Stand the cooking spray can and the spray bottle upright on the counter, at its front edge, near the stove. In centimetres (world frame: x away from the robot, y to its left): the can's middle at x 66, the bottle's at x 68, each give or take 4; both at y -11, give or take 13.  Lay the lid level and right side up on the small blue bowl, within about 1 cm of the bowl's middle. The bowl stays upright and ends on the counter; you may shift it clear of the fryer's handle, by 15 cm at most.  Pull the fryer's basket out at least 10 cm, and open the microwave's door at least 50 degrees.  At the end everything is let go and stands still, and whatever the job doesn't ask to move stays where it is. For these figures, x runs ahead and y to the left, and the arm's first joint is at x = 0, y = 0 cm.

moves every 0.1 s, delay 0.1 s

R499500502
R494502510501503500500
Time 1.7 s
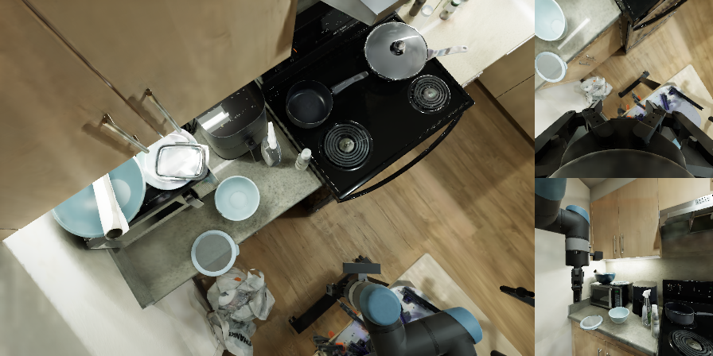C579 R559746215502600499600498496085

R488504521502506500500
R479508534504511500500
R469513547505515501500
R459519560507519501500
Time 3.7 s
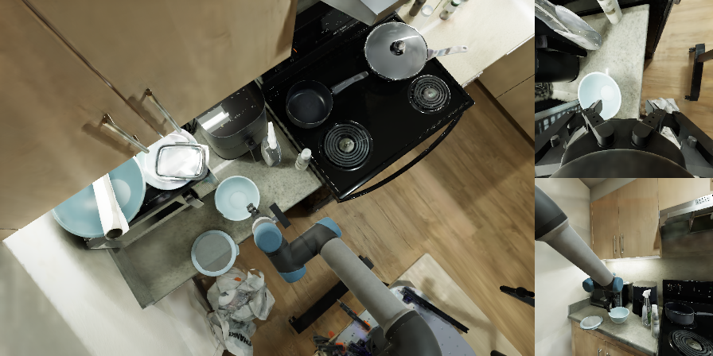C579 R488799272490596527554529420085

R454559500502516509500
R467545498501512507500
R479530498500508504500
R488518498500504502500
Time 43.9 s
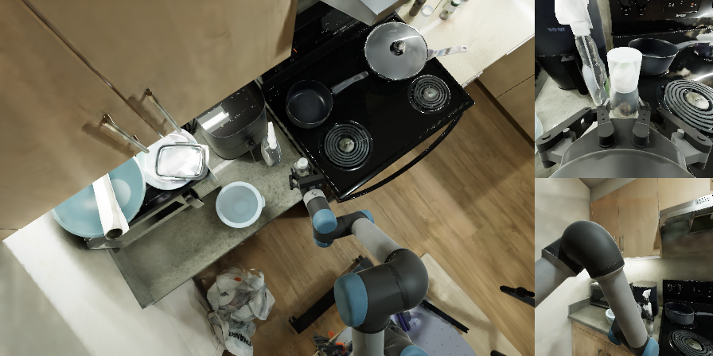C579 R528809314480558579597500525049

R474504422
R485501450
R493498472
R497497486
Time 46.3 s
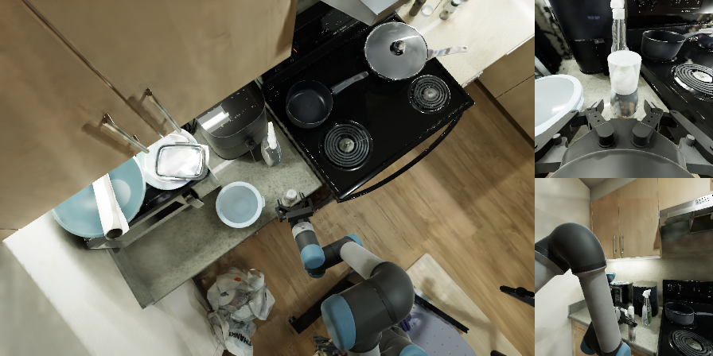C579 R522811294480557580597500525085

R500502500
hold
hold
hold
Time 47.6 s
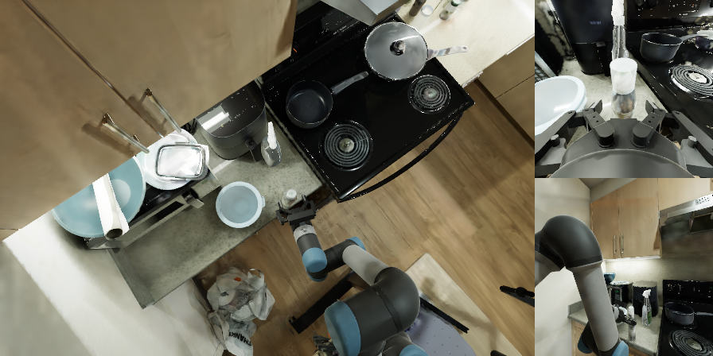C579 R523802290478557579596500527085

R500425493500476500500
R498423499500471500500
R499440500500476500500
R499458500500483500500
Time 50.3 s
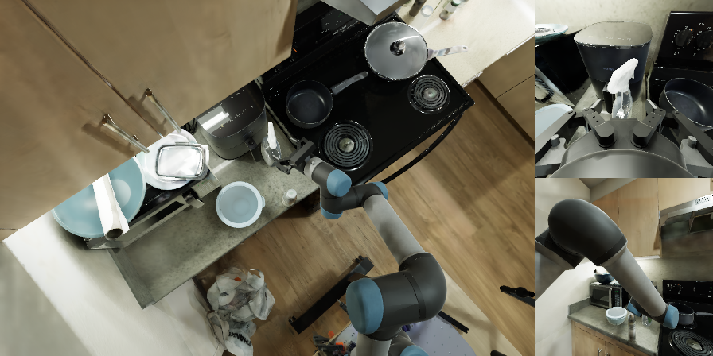C579 R514783336443557559572500570085

R500503502
R500503501
R500502501
hold
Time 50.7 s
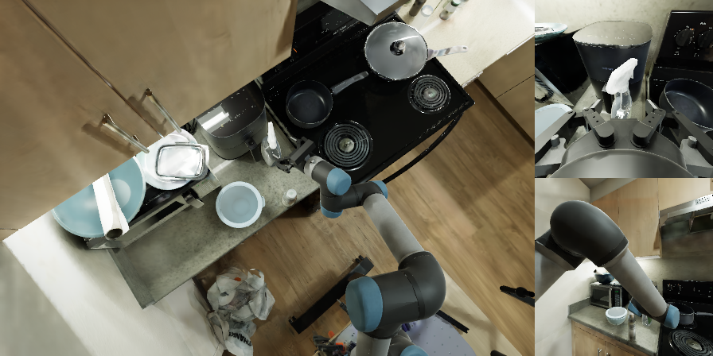C579 R513783337443557558571500570085

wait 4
R496503502
R492507505
R489510508
R486512510
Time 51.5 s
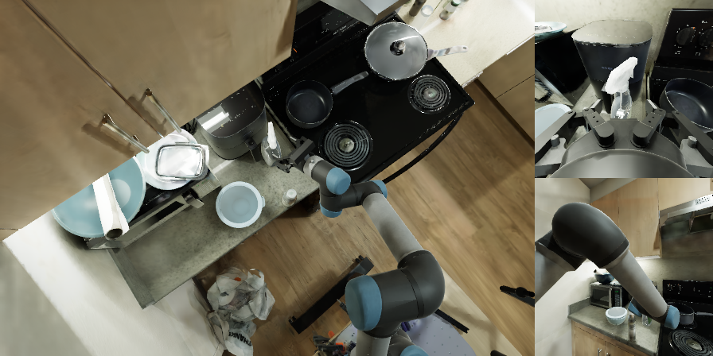C579 R513784337442558558571500570085

R488510509
R487511509
R486511509
R485512510
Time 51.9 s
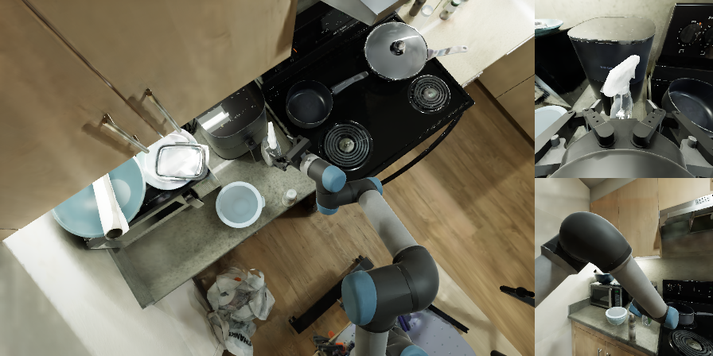C579 R510787340442558558571501570085

R484513511
R486511509
R487510509
R488510509
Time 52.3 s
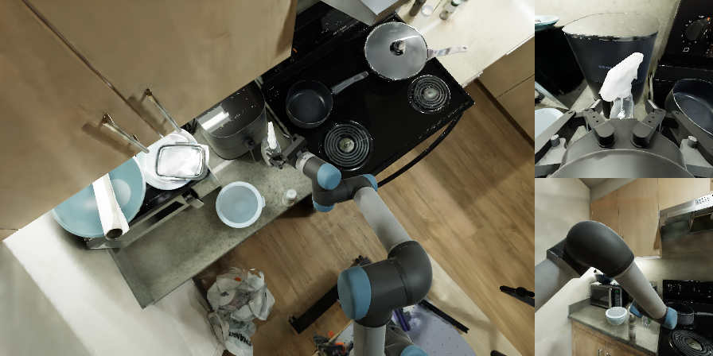C579 R507790342442558558571500570085

R488510509
R489509508
R491508507
R492507506
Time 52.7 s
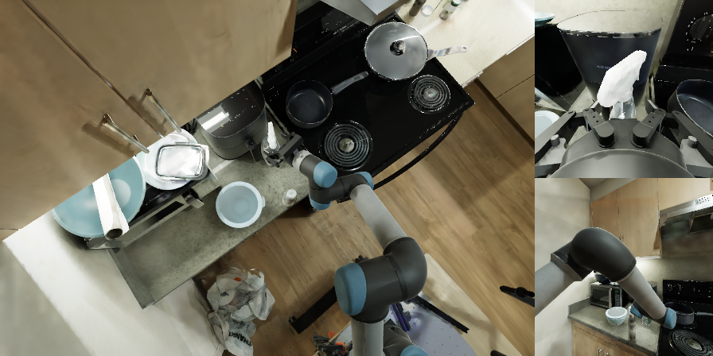C579 R504792344442557558571500570085

R494505504500500500460
R496504502500500500460
R497502501500500500460
R498501500
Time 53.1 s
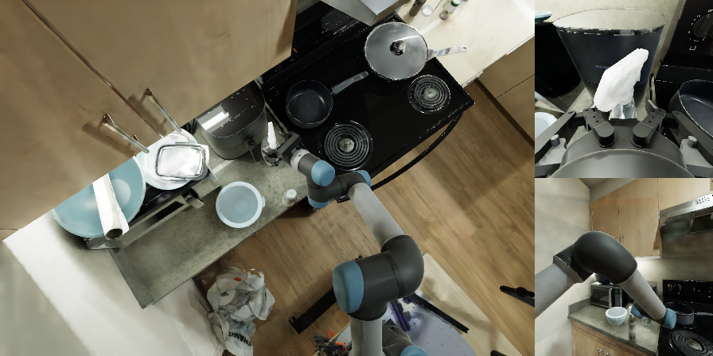C579 R503793345442557558571500570076

R498501500500500500460
R498501500500500500460
R498501500500500500460
R499500500500500500460
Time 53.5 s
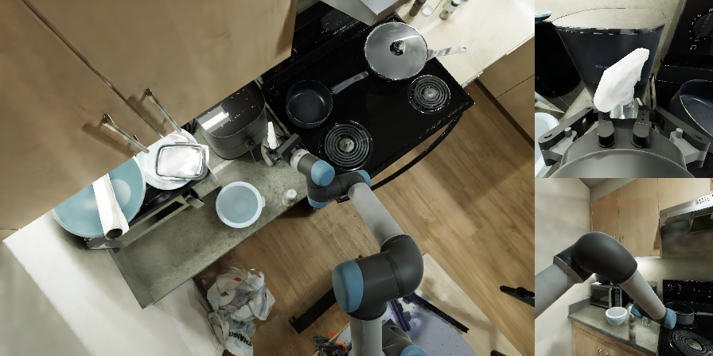C579 R503793346442557558571500570040

R500500500500500500460
R500500500500500500463
R500500499500500500464
R500500499500500500464
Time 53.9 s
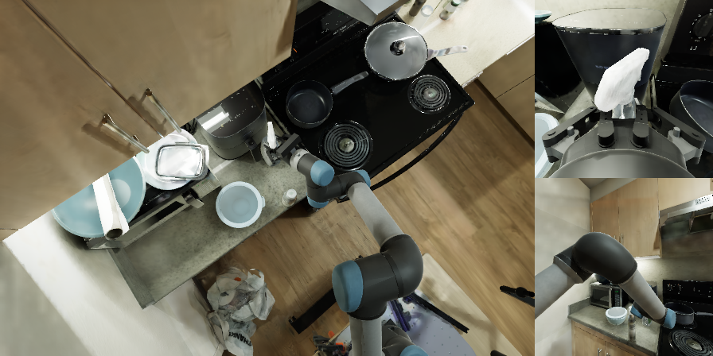C579 R503793345442557558571500570037

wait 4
R504485497
R508470494
R508471494
R507473496
R505480498
R503486500
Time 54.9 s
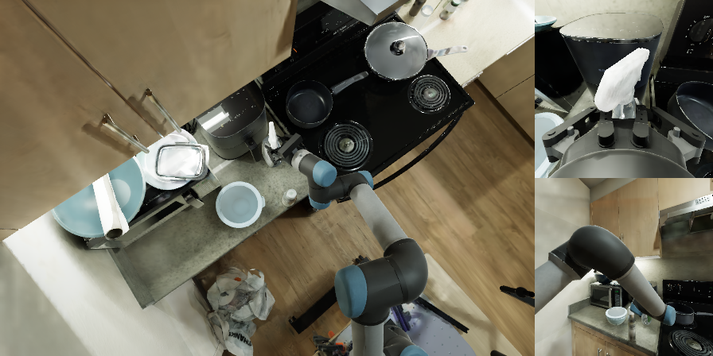C579 R504789344443558558571501570037

R502489501
R502491501
R502492501
R501494501
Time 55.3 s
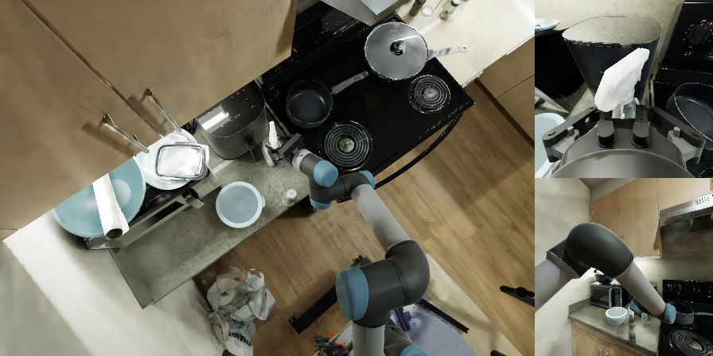C579 R505787344442558558571501570037

R501497501
hold
hold
hold
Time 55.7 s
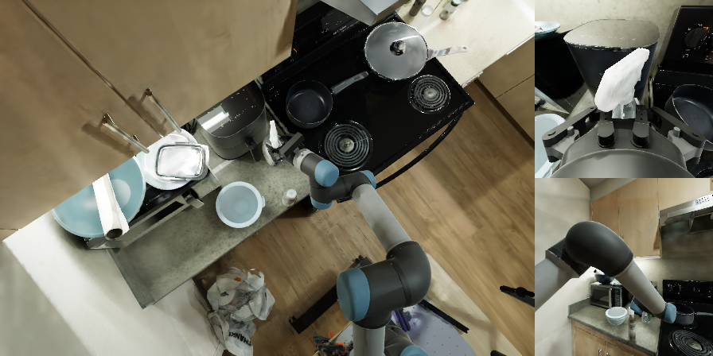C579 R505786344442557558571500570037

hold
R505502498
R519505490
R539508478
R560511464
R575512449
R583513438
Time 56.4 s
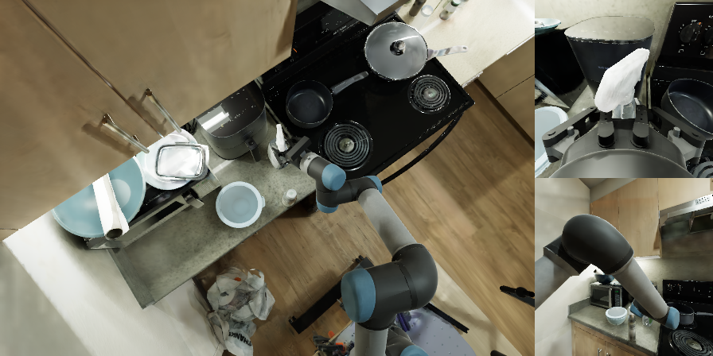C579 R515788338442557558571500570037

R581511431
R571509433
R554507444
R535504461
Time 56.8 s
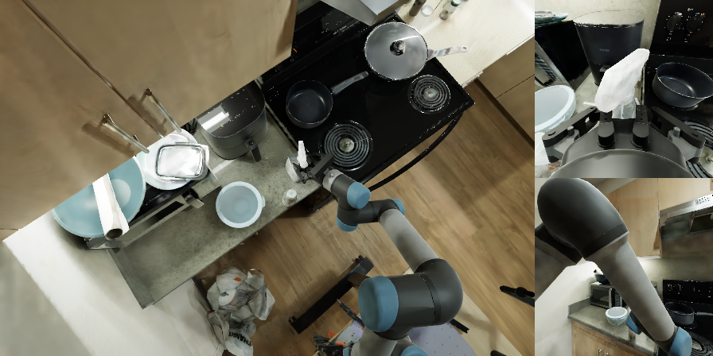C579 R534791322442557558571500570037

R520502476
R510501487
R504500494
R502500497
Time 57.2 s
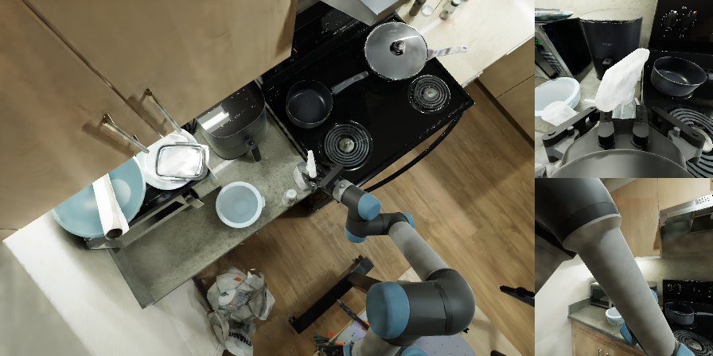C579 R538791317442557558571500570036

hold
hold
hold
hold
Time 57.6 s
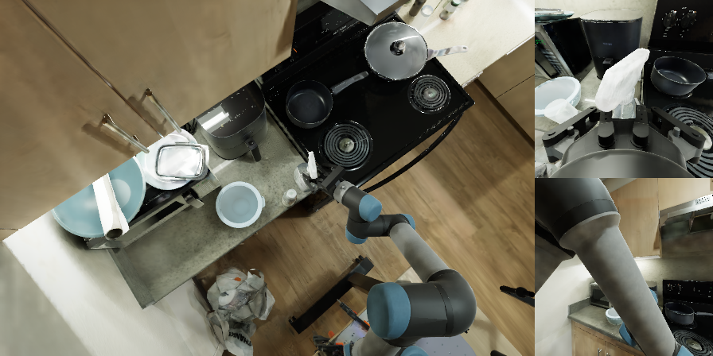C579 R539791316442557558571500570036

hold
R499503501
R499506501
R499507501
R499508500
R499507500500500500540
R499506500500500500540
R499505500499500500540
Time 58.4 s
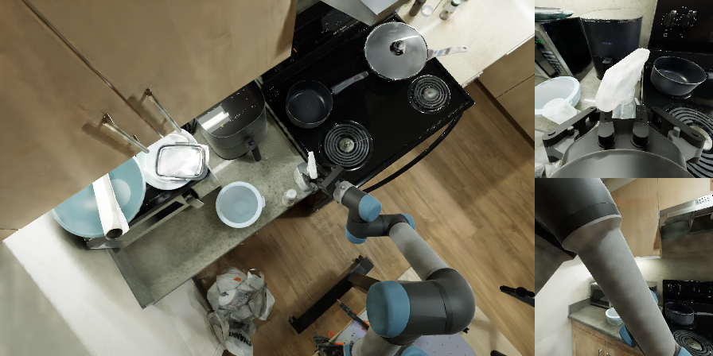C579 R539792317442557559571500570036

R499505500499500500540
R499505500499500500540
R499505500499500500532
R500504499499500500518
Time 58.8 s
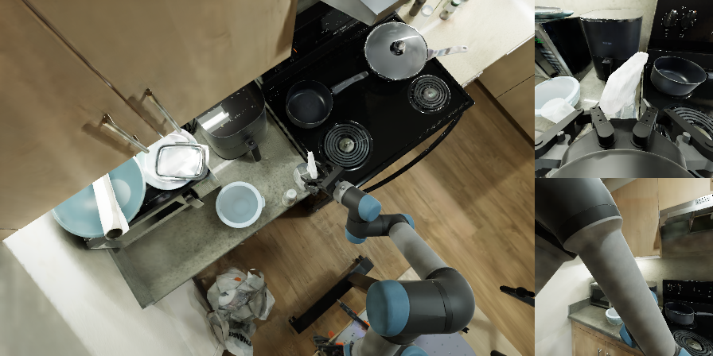C579 R539792317442557559571500570076

R500503499499500500509
R500501499500500500507
hold
hold
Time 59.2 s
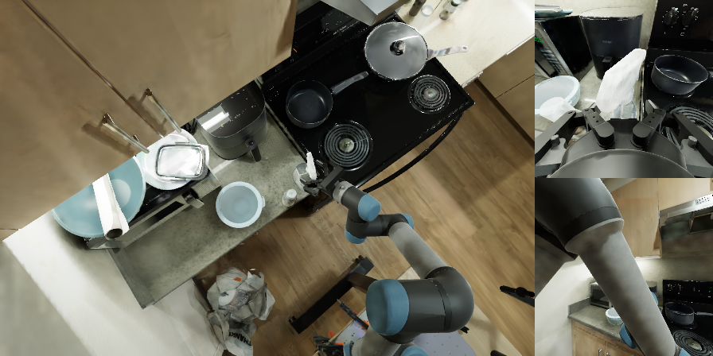C579 R538793316442557558571500570085

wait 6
R505492496
R510485492
R514463488494503495500
R517444485488505490500
